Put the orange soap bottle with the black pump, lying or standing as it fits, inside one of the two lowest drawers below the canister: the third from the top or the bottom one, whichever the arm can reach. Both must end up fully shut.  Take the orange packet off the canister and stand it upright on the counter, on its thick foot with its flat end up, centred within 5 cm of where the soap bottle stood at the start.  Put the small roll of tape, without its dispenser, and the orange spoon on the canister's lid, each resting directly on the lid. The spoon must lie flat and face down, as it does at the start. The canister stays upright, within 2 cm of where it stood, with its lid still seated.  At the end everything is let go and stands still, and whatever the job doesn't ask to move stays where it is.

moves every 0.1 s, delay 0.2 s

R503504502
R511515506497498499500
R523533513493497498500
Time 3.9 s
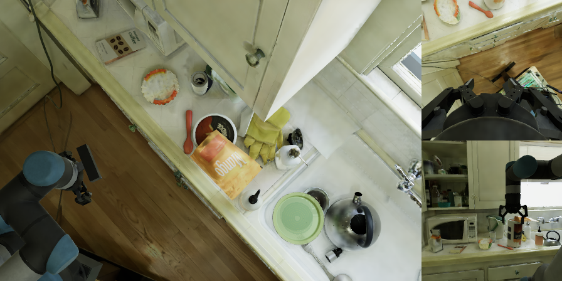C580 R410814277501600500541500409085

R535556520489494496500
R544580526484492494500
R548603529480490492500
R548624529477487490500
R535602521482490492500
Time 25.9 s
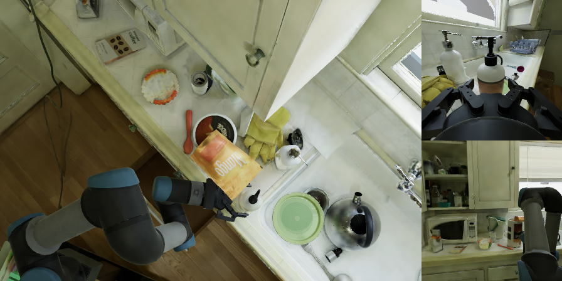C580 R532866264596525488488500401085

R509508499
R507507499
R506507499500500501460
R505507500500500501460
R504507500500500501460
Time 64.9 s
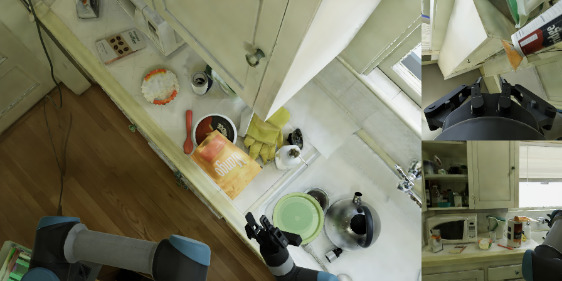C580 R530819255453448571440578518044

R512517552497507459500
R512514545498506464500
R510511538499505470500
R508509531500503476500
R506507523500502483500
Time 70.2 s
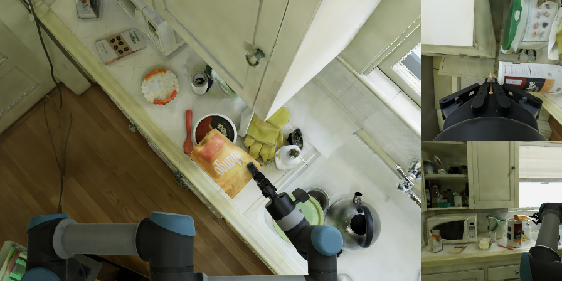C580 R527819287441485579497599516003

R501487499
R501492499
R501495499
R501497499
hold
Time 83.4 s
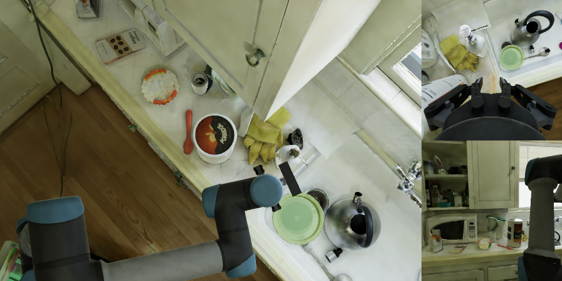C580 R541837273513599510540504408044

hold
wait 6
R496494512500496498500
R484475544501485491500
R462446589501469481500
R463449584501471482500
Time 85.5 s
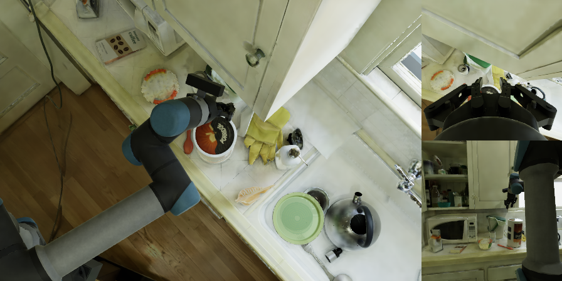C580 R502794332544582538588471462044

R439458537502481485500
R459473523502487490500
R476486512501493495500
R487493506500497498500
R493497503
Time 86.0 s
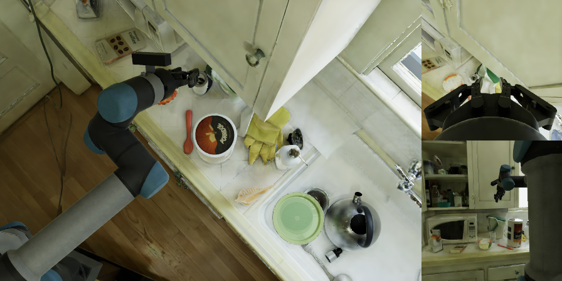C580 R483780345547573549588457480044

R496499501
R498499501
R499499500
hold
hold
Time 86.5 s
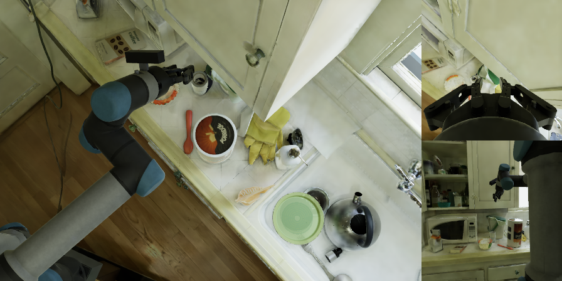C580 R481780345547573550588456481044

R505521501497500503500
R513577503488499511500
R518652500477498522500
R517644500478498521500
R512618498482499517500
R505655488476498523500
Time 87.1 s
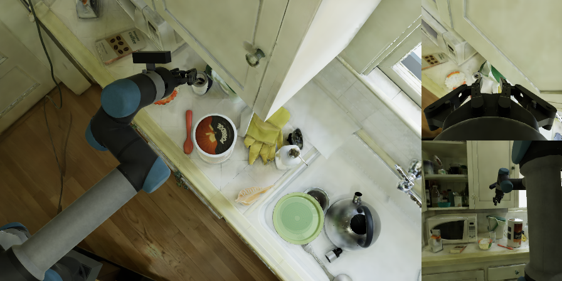C580 R484799346539582542592463487044

R502623488481499518500
R493669475474498526500
R492635477479498521500
R492603481484499516500
R485614473482498519500
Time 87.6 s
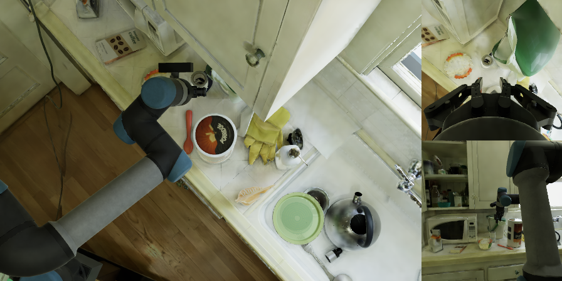C580 R485839343519595523598481494044

R483605473484499518500
R486586476487499515500
R489561482491499511500
R493537488494500507500
R496522492497500504500
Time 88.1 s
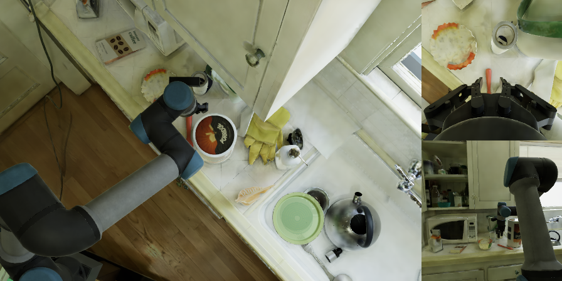C580 R481867337503600508600497498044

R498514495498500502500
R499510496
R499508497
R500505498
R500502499
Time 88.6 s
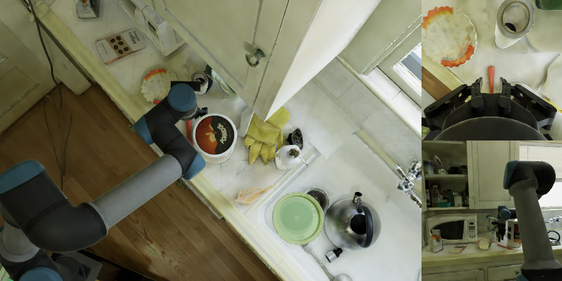C580 R480872335500600505600500498044

hold
hold
R501498501
R500498501
R500498501
R500498501
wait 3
R500504501
R500510502
R501516502
R500521502
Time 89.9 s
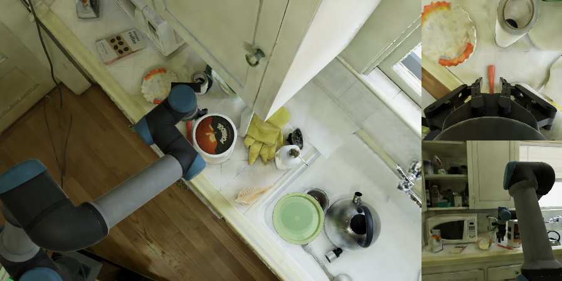C580 R480873335500600505600500498044

R500523501
R499523501
R499522501
R498518500
R498517500
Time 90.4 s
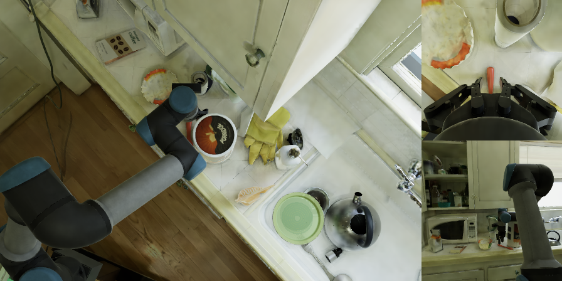C580 R481878336501600506600499498044

R498515500
R498514500
R498512500
R498510499
R498508499
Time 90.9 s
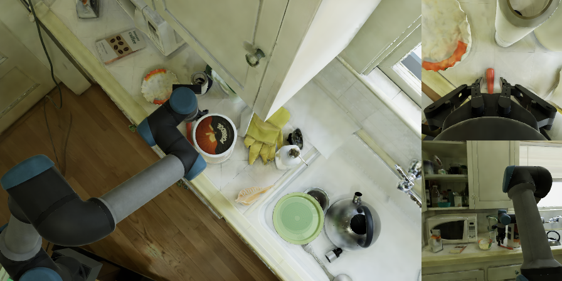C580 R481881336501600506600499498044

R498507499499500501460
R498506499499500501460
R498506499499500501460
R498505499
R499503500500500501471
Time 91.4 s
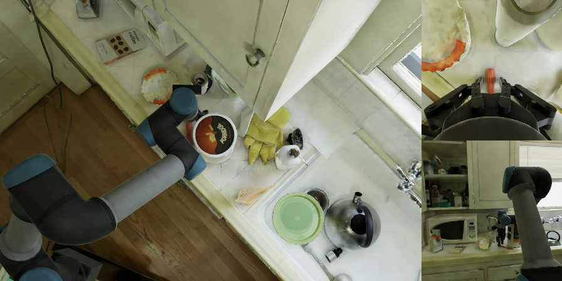C580 R481883336500600505600500498029

R499502500500500501480
R500501500500500500479
R500501500500500500479
R500499500
R500496500
R500490500
R500484500
R500478500
R500477500
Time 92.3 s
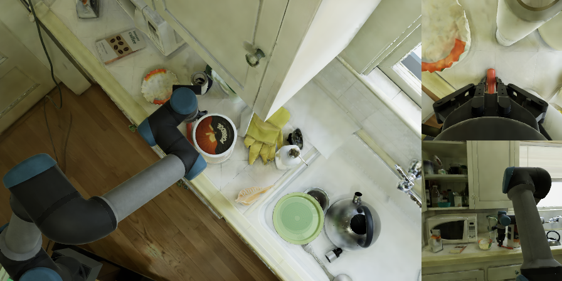C580 R480883336500600505600500498021

R501480501
R501484501
R502488501
R502490502
R502491502
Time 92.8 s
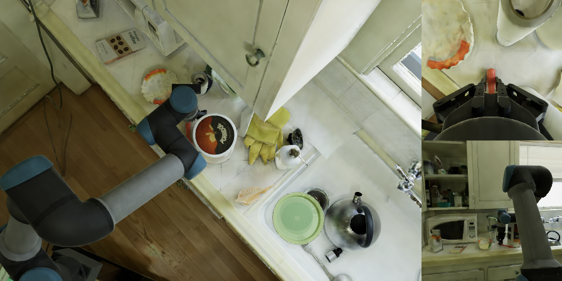C580 R480879335499600504600501498021

R502492502
R502492502
R502494501
R501496501
hold
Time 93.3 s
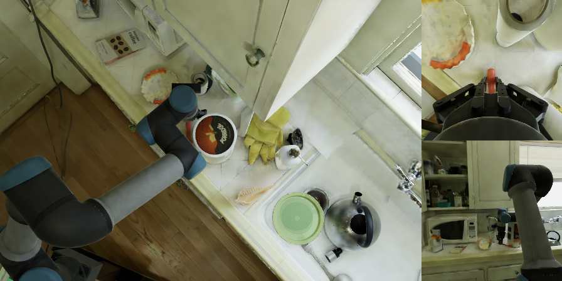C580 R480878336500600505600500498021

hold
hold
R500502499
R500502499
R500502499
R500502499
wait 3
R497482502500498500490
R487434506501493497490
R469371507502486493490
R471378507503487493490
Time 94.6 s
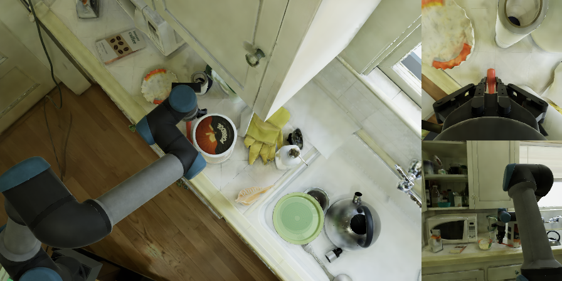C580 R480875336500600505600500499021

R475401505502489494490
R461376498503487493490
R468404497502490494490
R454377490503487493490
R463404491502490494490
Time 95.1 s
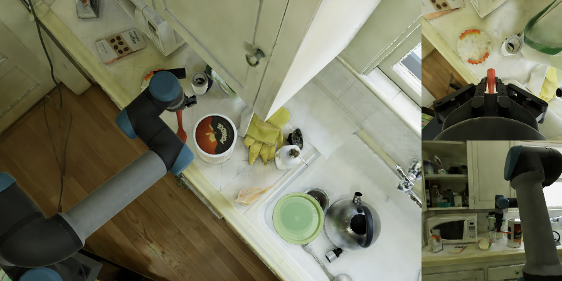C580 R471841337506600508599494511021

R463411488502490494490
R473438491501493496490
R482459494501496497490
R489475497501498498490
R494486499
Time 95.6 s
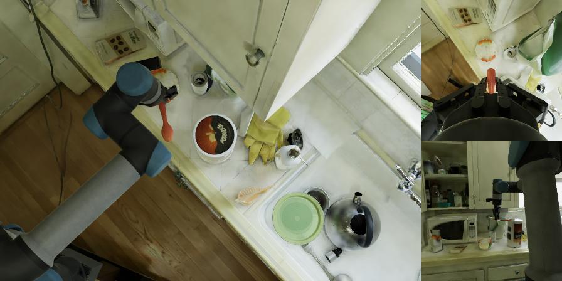C580 R461816334510599510597488521021

R497491500
R498494500
R499495500
R499497500
hold
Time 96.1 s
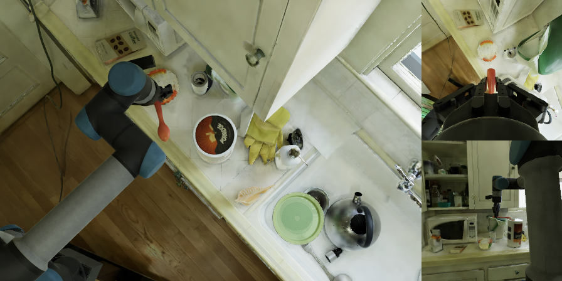C580 R460813334511599510597487521021

hold
hold
R522503494498500502490
R570506477496499507490
R614511456494499512490
R605511458495499511490
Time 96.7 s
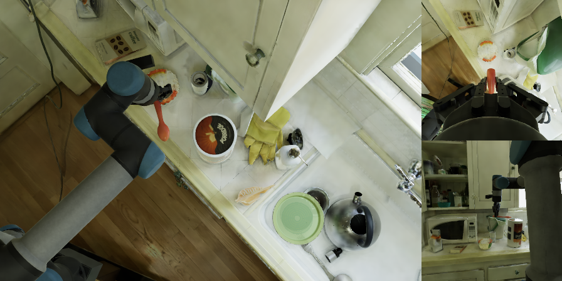C580 R462812333510599510597488521021

R601512454495500511490
R569511466497500508490
R544509477498500506490
R525507487499500504490
R513506493
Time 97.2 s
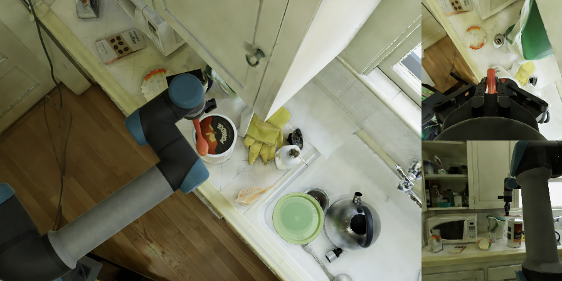C580 R490814321501600505597498522021

R507506497
R504506498
R503505499
R501504500
R500502500
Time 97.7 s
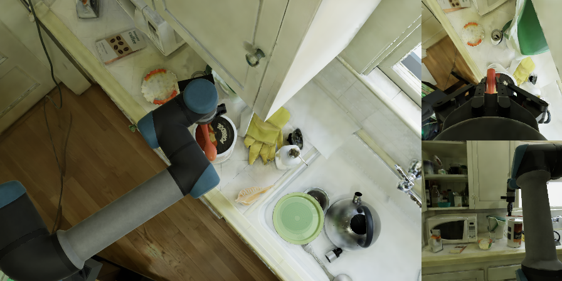C580 R493815320499600505597500522021

hold
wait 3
R499504500
R498509500
R498513500
R498513500
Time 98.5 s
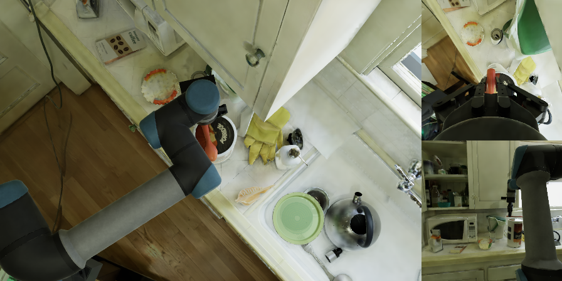C580 R494816320498600505597501522021

R498510500
R498506500
R498506500
R499507501
R499507501500500500521
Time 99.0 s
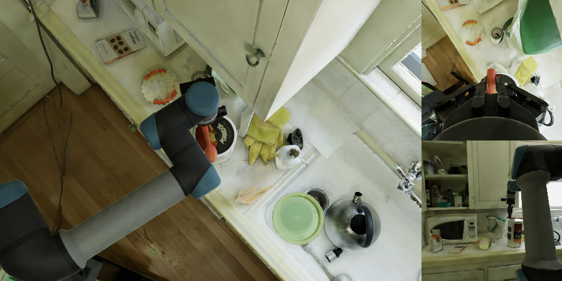C580 R494819320498600505597501522021

R499507501500500500521
R499506500500500500521
R499505500500500500521
R499497500500500500514
R499490500
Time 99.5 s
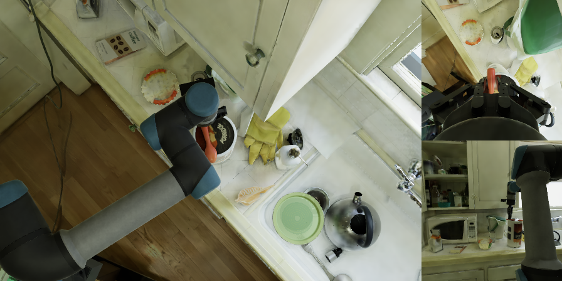C580 R494821320499600505597500522041

R499484500
R499483501
R499481501500500500540
R499481501500500500540
R499484501500500499540
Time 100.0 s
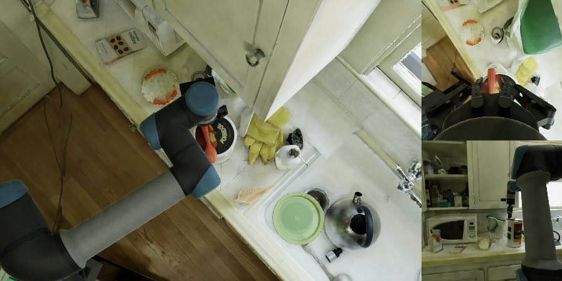C580 R493818320498600505597501522042

R499488500500500499540
R499491500500500499528
R499493500500500499515
R499494500
R499495500
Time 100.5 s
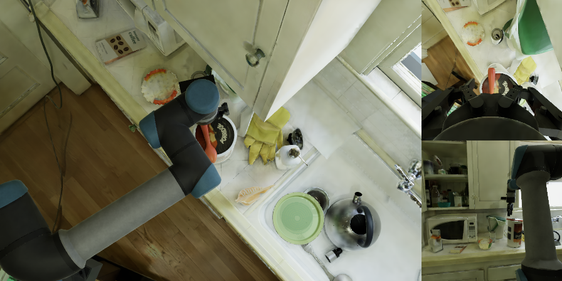C580 R493816320498600505597501522082

R499495500
R500496500
R500498500
hold
hold
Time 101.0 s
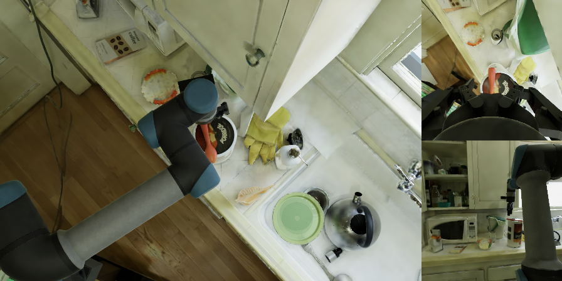C580 R493814320499600505597500522085

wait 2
R499503504500501499500
R497508512501503496500
R494515525502506492500
R488523538503510487500
R482527548505513483500
R476529553508516481500
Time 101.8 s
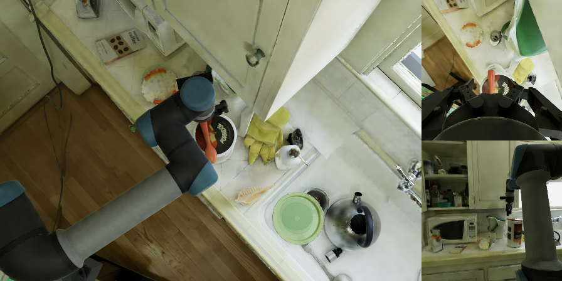C580 R493816323503600506598495519085

R472528553510516481500
R472524548510515483500
R475518537509512487500
R482512524506508491500
R489508514504505495500
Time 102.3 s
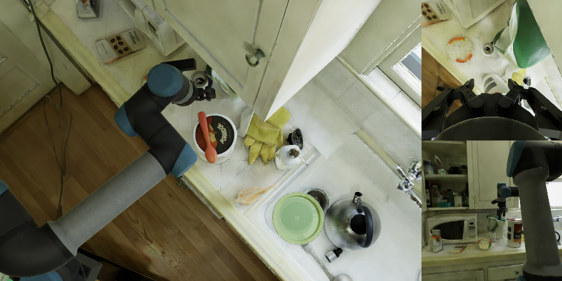C580 R486824339524596512597476503085

R494505506502502497500
R497503502
R498503500
R498502500
R499502500
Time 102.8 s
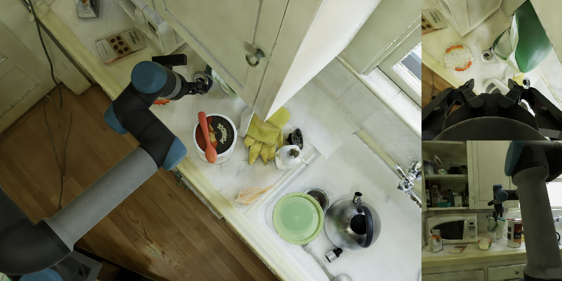C580 R483825342529595514596471498085

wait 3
R501503501501502500500
R503509506504506500500
R506519513509512499500
R508530521514519498500
R509542527520525498500
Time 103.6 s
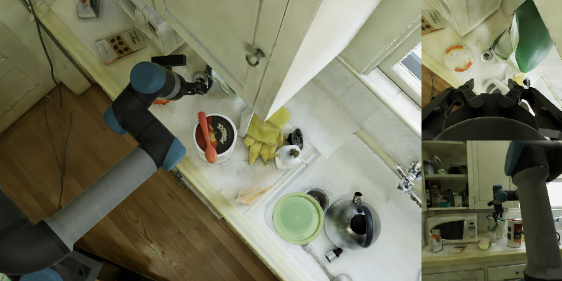C580 R483826343530594515595471495085

R509550531525530499500
R507555532529533500500
R504557531532535501500
R500555528533535503500
R496551523533533504500
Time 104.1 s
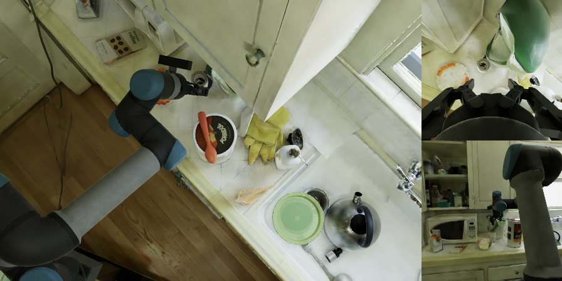C580 R486838351538588527588474461085

R493545518531529505500
R492537513526524505500
R493529509520517504500
R495520506513511503500
R497514503507506502500
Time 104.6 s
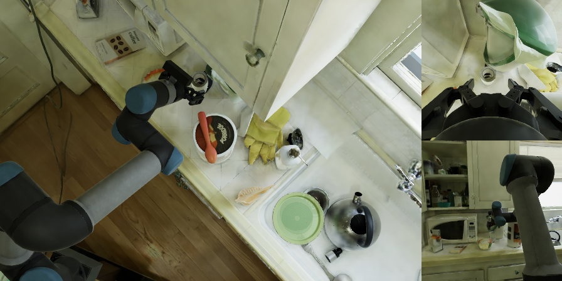C580 R485851358546579541572494431085

R498509502504503501500
R499507501
R499506501
R499505501
R500505501
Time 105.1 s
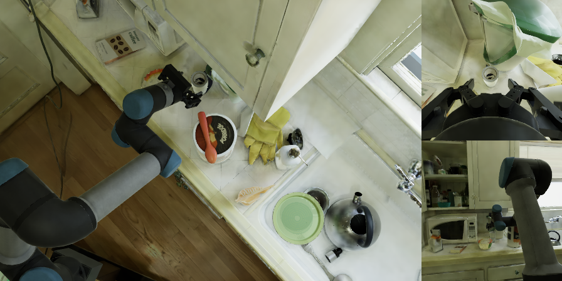C580 R484853358547576544568500427085

R500504500
R500502500
hold
hold
hold
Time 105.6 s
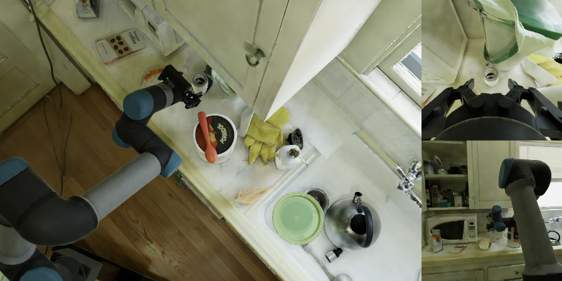C580 R484854358547576544568500427085

hold
R503504502
R506508505
R508512508
R511515510
R510514510
R511514511
R511514511
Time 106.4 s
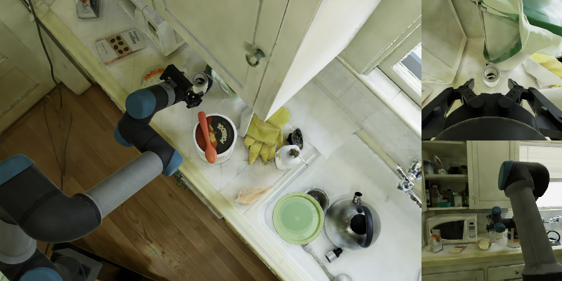C580 R486858360547577544568500427085

R511514511
R511513510
R510512510
R509511509
R507508507
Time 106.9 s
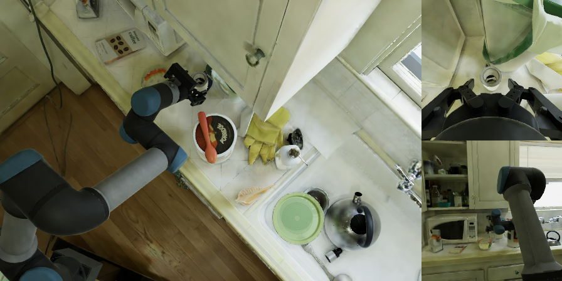C580 R488863363547577544568500427085

R507507506
R506506506
R505504505
R505503504500500500460
R504502504500500500460
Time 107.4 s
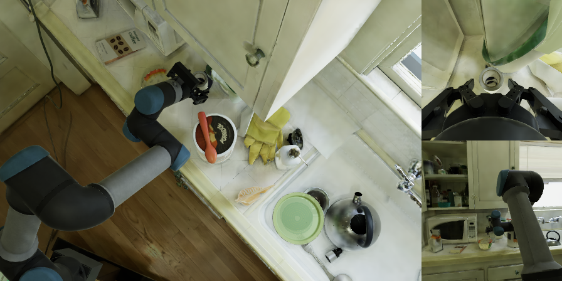C580 R490866365547577544568500427085

R504501503500500500460
R503500502
R502500502500500500460
R502499501500500500460
R502500501500500500460
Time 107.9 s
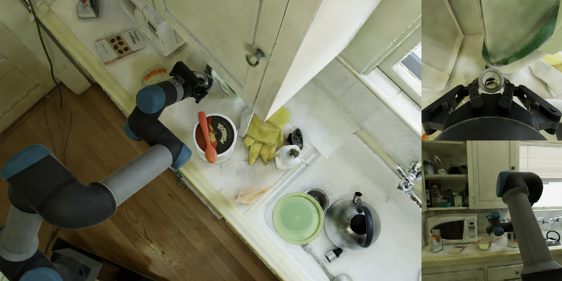C580 R491866365547577544568500427054

R501500500500500500460
R501497500500500499460
R501495500
R500489500
R500483500
R500478500
R500480500
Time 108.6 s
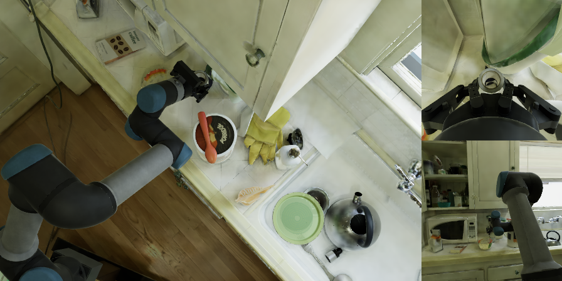C580 R491866366547577543568500427054

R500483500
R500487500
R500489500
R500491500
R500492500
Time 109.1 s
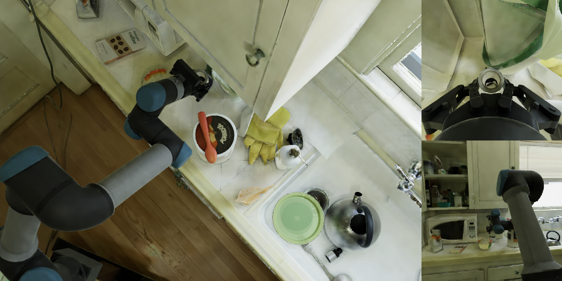C580 R491863365546577543568500427054

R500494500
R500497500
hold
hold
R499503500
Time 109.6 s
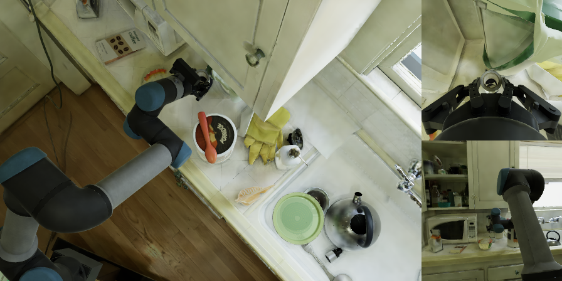C580 R491860365547576544568500427054

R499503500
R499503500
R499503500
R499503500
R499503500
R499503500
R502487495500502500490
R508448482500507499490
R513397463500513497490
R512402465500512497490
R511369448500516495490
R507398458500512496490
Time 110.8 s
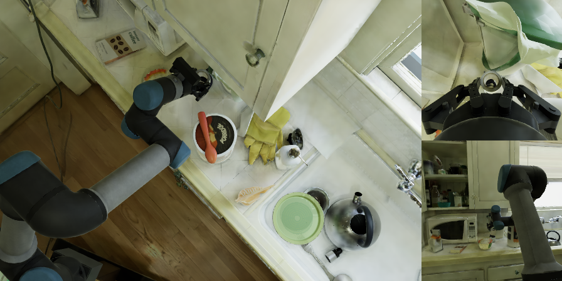C580 R493847361551576541564499423054

R503386448500514495490
R500399451501512495490
R499422462501509496490
R499445474501506497490
R500467484501504498490
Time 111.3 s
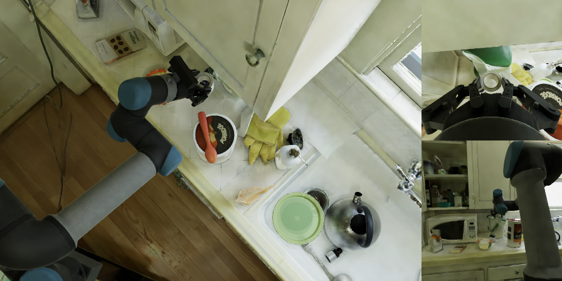C580 R494817348558574533553496415054

R501480492
R501487495
R502490497
R502492498
R502495499
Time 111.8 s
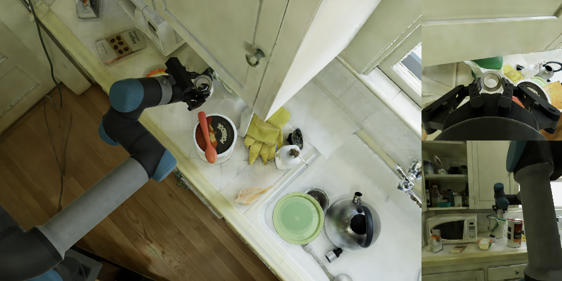C580 R493810344560573531551495414054

R501497500
hold
hold
R500502501
R499502500
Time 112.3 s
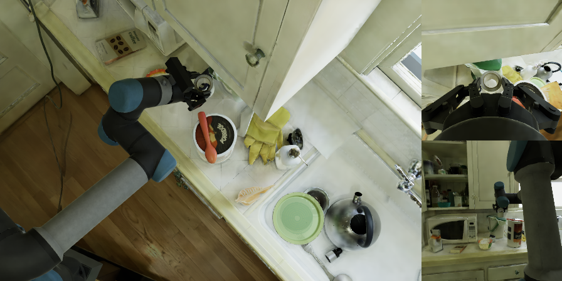C580 R494808344561573532550496413054

R499502500
R499502500
R499502500
R499502500
R499502500
R519507468500508502490
R549517407501525506490
R549515409502525506490
R554517388502530507490
R538512416502523505490
R524508441501516504490
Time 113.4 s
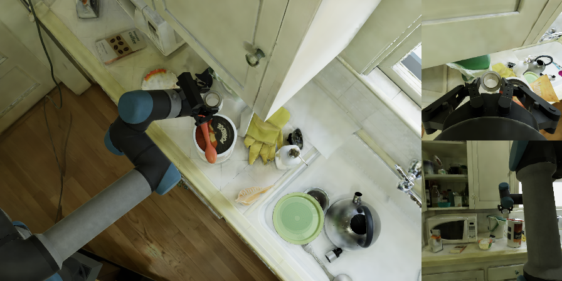C580 R503812327562575522536498407054

R513504465501509502490
R506502482500505501490
R503502491
R501501495
R501501497
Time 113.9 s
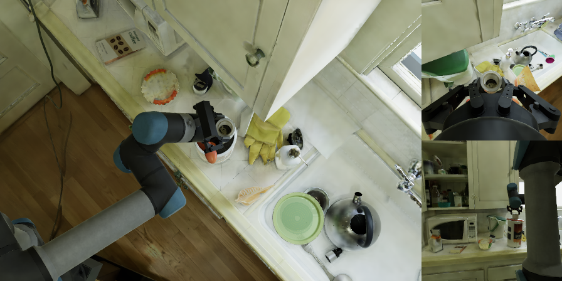C580 R509813313563576515523500403054

hold
hold
hold
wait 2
R500501501500500500524
R500501501500500500524
